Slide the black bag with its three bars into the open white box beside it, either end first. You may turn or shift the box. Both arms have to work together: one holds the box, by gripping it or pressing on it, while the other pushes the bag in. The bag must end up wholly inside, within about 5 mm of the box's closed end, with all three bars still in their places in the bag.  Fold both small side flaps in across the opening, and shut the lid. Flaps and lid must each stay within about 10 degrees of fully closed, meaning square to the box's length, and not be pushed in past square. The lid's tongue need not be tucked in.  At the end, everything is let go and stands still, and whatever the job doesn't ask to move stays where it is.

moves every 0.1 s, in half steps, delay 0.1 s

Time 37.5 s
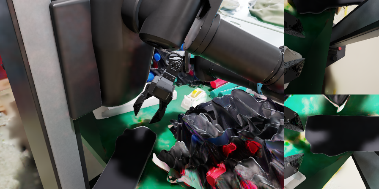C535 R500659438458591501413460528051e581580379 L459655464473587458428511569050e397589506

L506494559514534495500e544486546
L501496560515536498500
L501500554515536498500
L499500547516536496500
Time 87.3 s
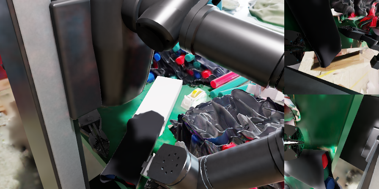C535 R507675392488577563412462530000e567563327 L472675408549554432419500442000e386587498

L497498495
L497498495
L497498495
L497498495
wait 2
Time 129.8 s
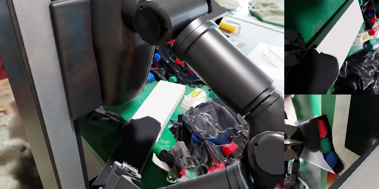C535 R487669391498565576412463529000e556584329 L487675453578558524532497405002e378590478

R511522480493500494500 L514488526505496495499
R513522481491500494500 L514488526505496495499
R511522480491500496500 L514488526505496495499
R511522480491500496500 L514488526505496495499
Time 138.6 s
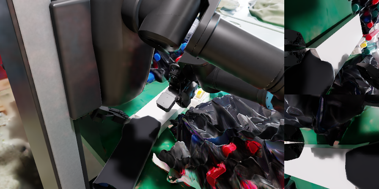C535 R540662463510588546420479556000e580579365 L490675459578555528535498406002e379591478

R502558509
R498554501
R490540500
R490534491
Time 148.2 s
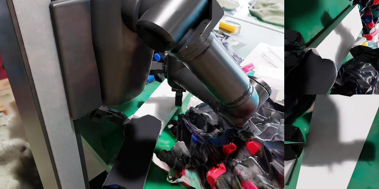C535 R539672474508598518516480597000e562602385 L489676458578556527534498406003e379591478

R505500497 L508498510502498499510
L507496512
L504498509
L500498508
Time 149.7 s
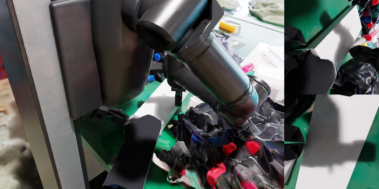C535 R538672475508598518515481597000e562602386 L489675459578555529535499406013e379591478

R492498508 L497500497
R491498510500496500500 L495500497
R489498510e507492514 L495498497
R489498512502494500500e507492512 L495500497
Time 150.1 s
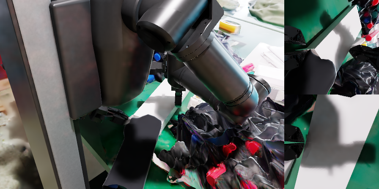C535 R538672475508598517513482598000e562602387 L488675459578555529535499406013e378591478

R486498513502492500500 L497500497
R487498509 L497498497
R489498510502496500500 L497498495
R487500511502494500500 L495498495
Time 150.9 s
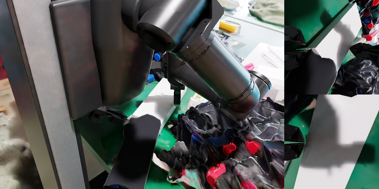C535 R537672477507598518508481598000e563601389 L487675459578556529535499406013e378590478

R485500509 L499498498
R500500500500500500500 L500500500
R500500500
R504500493
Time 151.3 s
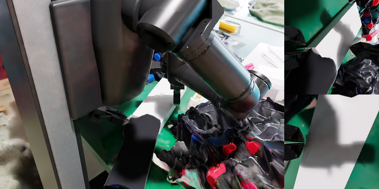C535 R537671478507598518507481598000e563600389 L487675459578556528535499406013e378590478

R506502493
R503502495e501500494
hold
hold
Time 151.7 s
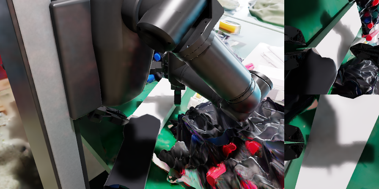C535 R537672477507598518508481598000e564600388 L487675459578556528535499406013e378590478

R500504500 L500500500500500500487
R500506500 L500500500500500500487
R500504500 L500500500500500500492
hold
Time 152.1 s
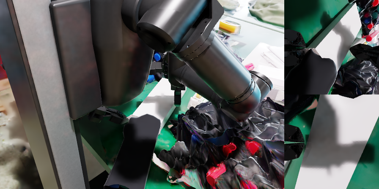C535 R537672477507598518508481598000e564600388 L487675459578556529535499406001e378590478

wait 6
R499500498 L499500496
R497500497 L500498492
R497500497 L499498489
R495500495 L499498487
R493500496500498500500 L498498483
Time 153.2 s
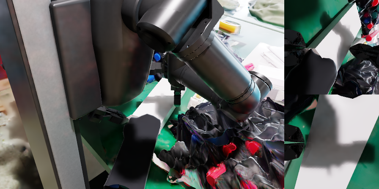C535 R537672477507598518508481598000e563601388 L487675459578555529535500406001e378590478

R493500496 L497498481498498500500
R497500497 L497498481
R496500499500496500500 L498498483
R494500500 L500498485498496500500
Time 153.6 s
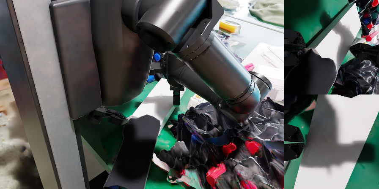C535 R536672476507598519507481598000e563601388 L487675458578555530536500407001e378591476

R493498502500494500500 L500498484
R491498504500492500500 L500498482498496500500
R490500506500492500500 L500498482498494500500
R490500506500492500500 L501498480498494500500
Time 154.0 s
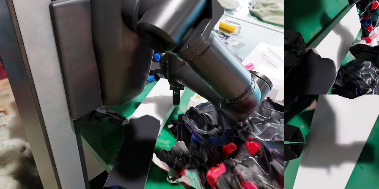C535 R536672477507598519503481598000e564600388 L487675457576555534541500409001e378592474

R490500508500492502500 L501498480496496499500
R487500509501492502500 L501498478496496501500
R487500511502492500500 L502498476496496501500
R485500511502490500500e507492512 L502498476496496499500
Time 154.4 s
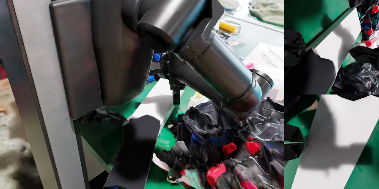C535 R536672477507598517500483598000e565599389 L487675457574555538545501411001e378593471

R483498512504490501500e505492512 L502498474
R483498512504492501500 L503498472496498499500
R483498512503492503500 L503496472
R500500500500500500500 L500500500500500500500
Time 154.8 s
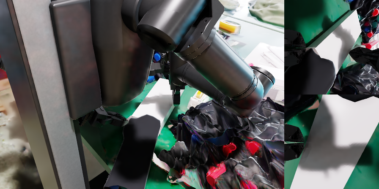C535 R536672477506598518496483598000e566598389 L487675456573555540548501412001e379594469

R500500500500500500500 L500500500
R504500493
R504500493
R503500495e501498494
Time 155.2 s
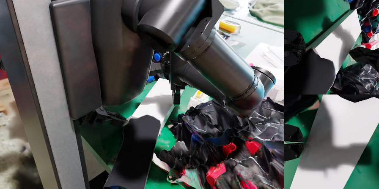C535 R536672477506598518496483598000e566598389 L487675456573555540547501412001e379594469

hold
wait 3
R506500500500504500500 L502500499
R510500500502510500500 L502500500
R514500512502514500500 L501500502500502500500
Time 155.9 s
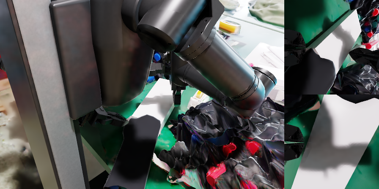C535 R537672477506598518499482598000e566598389 L487675456573555540547501412001e379594469

R514502520501514502500
R512500528501514502500 L503500503500504500500
R512500528502516500500 L503500503
R507500520502510500500 L503500503
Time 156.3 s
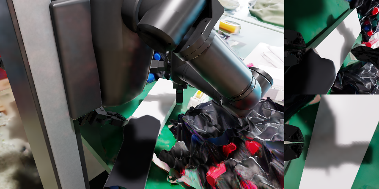C535 R540672481507598519510481598000e564599391 L487675456574555539545501411001e379593470

R507502520500508502500 L505500503
R511502523500508502500 L505498505
R511498530502510500500 L505498505
R513496530502510500500 L505500505
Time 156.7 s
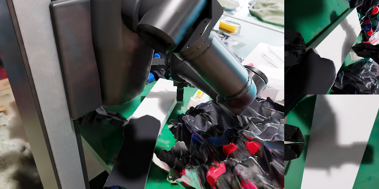C535 R541673485507598518516481597000e562600395 L487675456574555538545501411001e379593471

R513496532502508500500 L505500505500502500500
R515498532502510500500 L504498507
R511498523502508500500 L504498507
R509496523 L506498508
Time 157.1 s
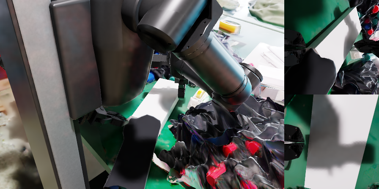C535 R543673491508598519521480596000e561600399 L487675456574555537544501410001e378593471

R512498526 L506498508
R513496530500502498500 L506498508500500498500
R512496528 L506498508
R508496525502502500500 L506500508
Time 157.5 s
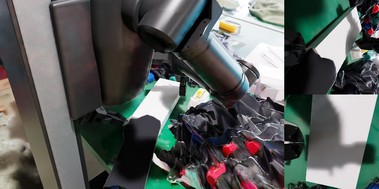C535 R545673495509598518522480595000e560599402 L487675456575556537544501410001e378593472

R509498521 L506500510500502498500
R510498519500502500500 L506498510
R508496518 L506498510
R506496518 L506498510
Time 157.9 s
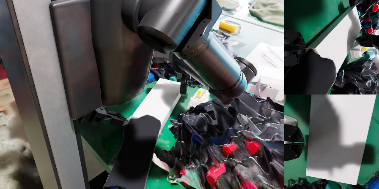C535 R547673498508598518523480595000e559599405 L487675456575555536543500410001e378593472

R503496511 L506498510
R503496511 L506498510
R505498514 L506498510
R505498514 L506498510
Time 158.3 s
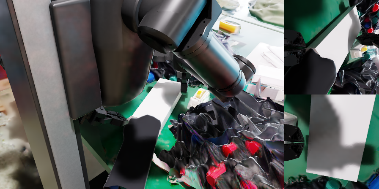C535 R548673500508598518523480595000e559598406 L487675456575555536543500410001e378593472

R505496512 L506498510
R505496512e507488514 L506498510
R505496514e507486514 L506498510
R505498512 L506498510
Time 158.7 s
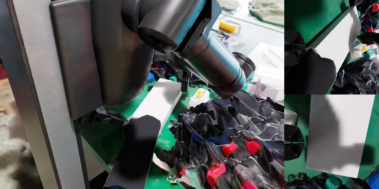C535 R549672502508598519523480595000e559597408 L487675456575555536543500410001e378593472

R504498509 L506498510
R502498509 L506498510
R503498511 L506498510
R503498511 L506498510
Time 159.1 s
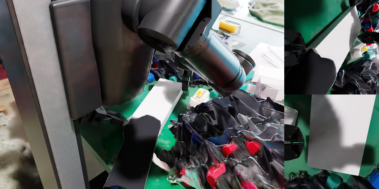C535 R549673503508598518523480595000e559596410 L487675456575555536543500410001e378593472

R503498511 L506498510
R503496511 L506498510
R501496511 L506498510
R502496507 L506498510
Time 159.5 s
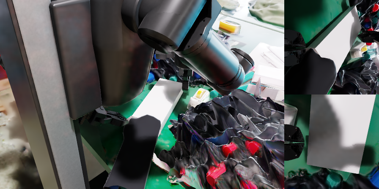C535 R550673505508598518523480595000e559596411 L487675456575555536543500410001e378593472

R501498504 L506498510
R501498504 L506498510
R501498504 L506498510
R501496504 L506498510
L506498510
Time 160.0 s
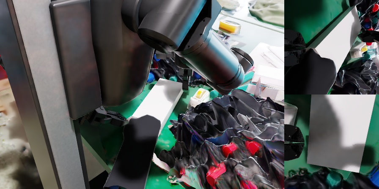C535 R550672505508598519523480595000e559596411 L487675456575555536543500410001e378593472

L506498510
L506498510
L506498510
L506498510
L506498510
L506498510
L506498510
R493500502 L506498510
R489500503 L506498510
R489500503 L506498510
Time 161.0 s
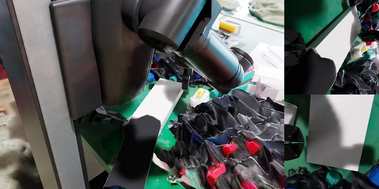C535 R549672506508598519523480595000e558595412 L487675456575555536543500410001e378593472

R491502502 L506498510
R493500502 L506498510
R493500502 L506498510
R490498506500498500500 L506498510
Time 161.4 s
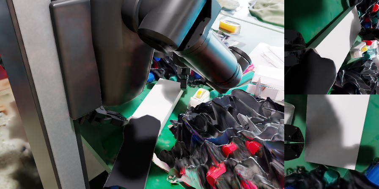C535 R548672507508598518524480595000e557595413 L487675456575555536543500410001e378593472

R486498507 L506498510
R485498511502494500500 L506498510
R482498514502494500500e503488513 L506498510
R480498516502494500500e502488515 L506498510
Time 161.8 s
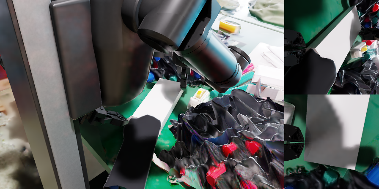C535 R548672507508598518523481595000e557595414 L487675456575555536543500410001e378593472

R477498517502492500500 L506498510
R473498516502492500500 L506498510
R471498516502494500500 L506498510
R471498516501494502500 L506498510
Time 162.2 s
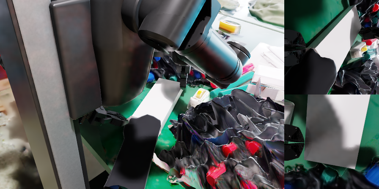C535 R547672509509598518521481596000e558593416 L487675457575555536543500410001e378593473

R469498515503492503500 L506498508
R471498516503492503500 L506498508
R469498515501492502500 L506498508
R469498515501492502500 L506498508
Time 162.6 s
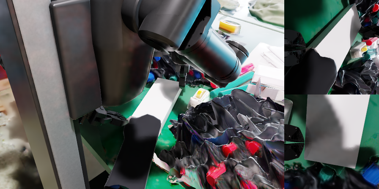C535 R547672510509598518520481596000e557593417 L487675457575555536543500410001e378593473

R469498515503492503500 L506498508
R472498512503494503500 L506498508
R473498510e500492510 L508498508
R476498506e501492511 L508498508
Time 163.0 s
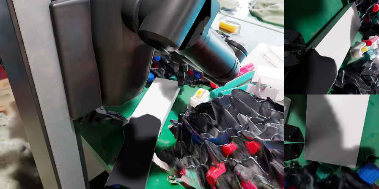C535 R545672512508598519519480596000e556593418 L487675457575555536543501410001e378592473

R478498505 L508498508
R480498505 L508498508
R481498503 L508498508
R481498501 L508498508
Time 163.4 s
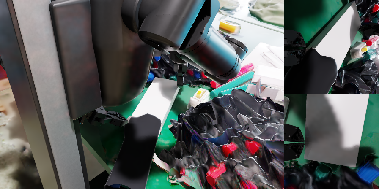C535 R544672512508598519518480596000e557592418 L487675457575555536543501410001e378592473

R483500502 L508498508
R485500500 L508498508
R485500500 L508498508
R485500500 L508498508
R486500499 L508498508
R488500499 L508498508
R488502499 L508498508
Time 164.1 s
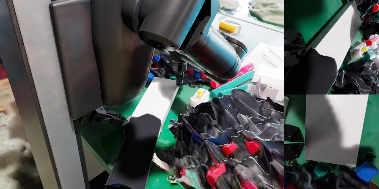C535 R543671513508598520517479596000e557592419 L487675457575555536543501410001e378592473

R488502497 L508498508
R488502497 L508498508
R490502498 L508498508
R490502498 L508498508
R490502498 L508498508
R490502498 L508498508
R490504498 L508498508
R490504498 L508498508
R491502496 L508498508
R491502496 L508498508
R492504498 L510496511
R494504500 L509494513
R494504500 L511494515
R495502503 L513492516
R497502503 L512490517
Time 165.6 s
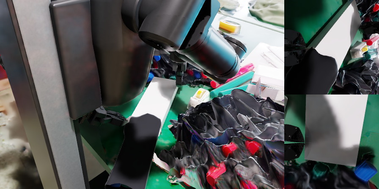C535 R543671513507598520517479596000e556591419 L487675457575556535542500409001e378592473

R497500505 L514490520
R499500506 L515490522
R499498506 L515490524
R500498508 L515490524
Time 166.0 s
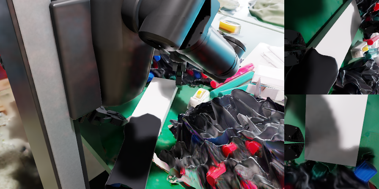C535 R543672513507598519517480597000e556591420 L487675457575557534542500409001e378592474

R500498508 L516490525
R499498506 L515490524
R499498504e505492505 L515490524
R499498504e505492505 L515490524
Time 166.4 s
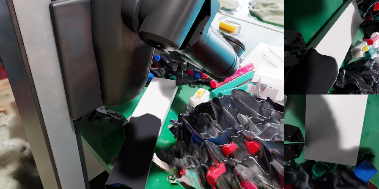C535 R543672514507598519517480596000e556591420 L487675457575557534542500409001e378592474

R499498504 L515490524
L515490524
L515490524
L515490524
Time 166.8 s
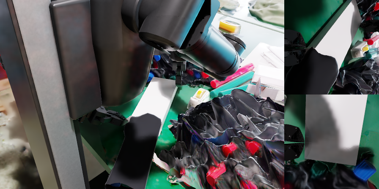C535 R542672514507598520517480596000e557590420 L487675457575557534542500409001e378592474

L515490524
L515490524
L515490524
L515490524
L515490524
L515490524
R507486496 L512492517
R515472489 L511492513
R501450480501490496500 L508494508
R489436470503480495500 L501496502
R472442456509456490500 L501496504500498498514
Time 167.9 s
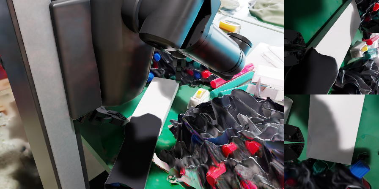C535 R540662511506597522508478597000e563587416 L487675457575556535542501409001e378592473

R471456443514440487500 L501496504500498498513
R468472430512434486500 L501496504500498498511
R468476428512434486500 L499500506
R468482428514436485500 L497502505
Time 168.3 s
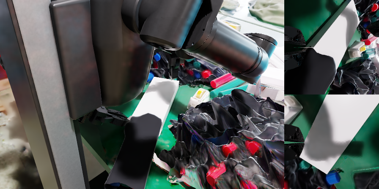C535 R530654499500594534460469586000e574582404 L488674457576555535542500409013e378592473

R471486427514436485500 L497502505
R467492424512436486500 L499502506
R471494425512438486500 L499500504
R469498424514436485500
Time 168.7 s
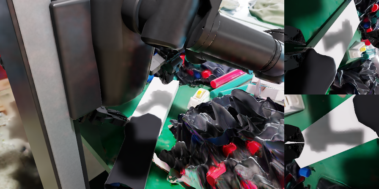C535 R520651484490590542422467553000e582575393 L488674457576555536543500410013e378592473

R471500427514436485500
R475498409506464491500
R479496396502494499500e503510412
R469500385e493520395
